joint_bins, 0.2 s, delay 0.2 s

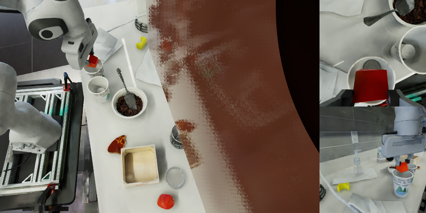R joints 5 -33 44 -162 31 132 84, 244 245 167, 0 0 -100, -28 -96 1, 37. Camera 494 -353 844, 4 45 -89, 100 -8 0

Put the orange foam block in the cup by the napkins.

124 138 133 126 127 140 129 112
